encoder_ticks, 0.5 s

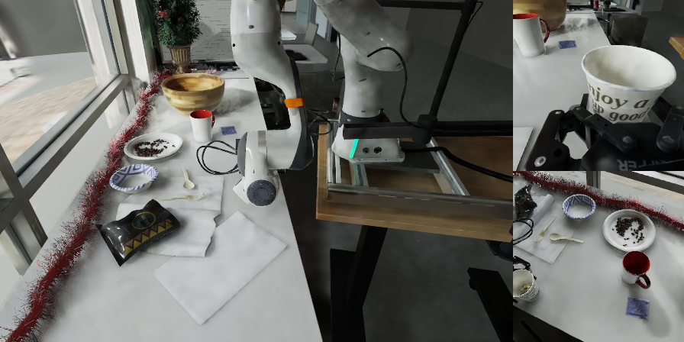R joints 29 44 18 -131 -59 96 3, 294 77 52, 16 -93 -34, -99 -17 0, 88. Camera 156 944 596, 15 -82 -55, -98 -18 0
2376,2548,2250,552,1381,3135,2086,88

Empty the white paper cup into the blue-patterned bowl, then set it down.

2376,2543,2250,548,1381,3135,2086,81
